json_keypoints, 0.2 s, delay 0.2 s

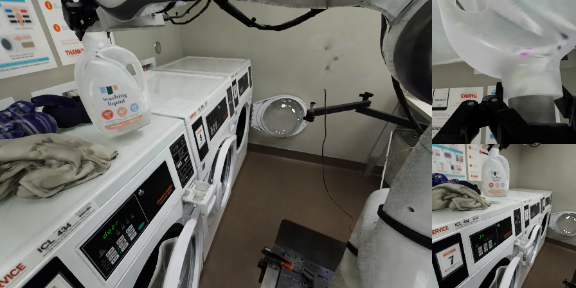R 727 -50 312, 77 -14 -62, 17 99 -2, 56. Camera 189 318 349, 39 -75 -53, -89 -46 0
{"arm": {"points": [634.1, -33.7, 386.3, 720.2, -87.9, 312.3, 732.9, -13.0, 311.1]}}

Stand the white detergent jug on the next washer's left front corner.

{"arm": {"points": [633.9, -32.3, 391.7, 723.7, -67.3, 318.0, 730.2, -31.7, 317.8]}}
